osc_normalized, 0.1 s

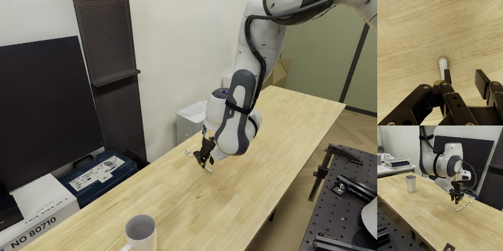R 557 -117 67, 19 -11 -98, 39 92 -2, 34. Camera 174 546 707, 50 -69 -52, -81 -58 0

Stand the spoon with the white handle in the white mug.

[-0.001, -0.026, -0.008, 0.000, -0.004, 0.022, 0.19]
